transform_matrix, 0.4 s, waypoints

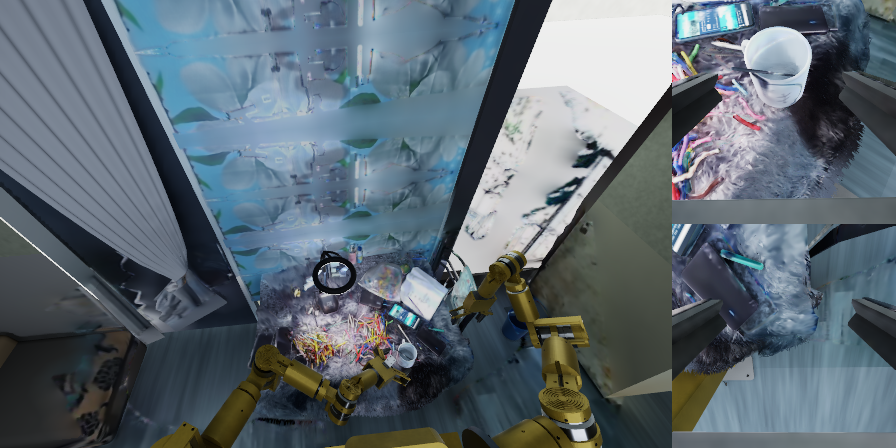R 441 -468 163, 3 0 -100, -1 -100 0, 91. L 335 -171 123, 41 -58 -71, -82 -57 0, 90. Camera -58 78 1318, 70 -4 -71, -9 -99 -3
right matrix: 1.000 -0.012 0.028 0.441 -0.012 -1.000 0.001 -0.468 0.028 -0.002 -1.000 0.163; gripper: 0.091
left matrix: 0.403 -0.819 0.408 0.335 -0.582 -0.573 -0.577 -0.171 0.706 -0.005 -0.708 0.123; gripper: 0.090

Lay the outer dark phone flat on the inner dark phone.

right matrix: 1.000 -0.013 0.028 0.443 -0.013 -1.000 0.000 -0.469 0.028 0.000 -1.000 0.164
left matrix: 0.602 -0.647 0.467 0.439 -0.518 -0.762 -0.388 -0.049 0.608 -0.008 -0.794 0.126; gripper: 0.084
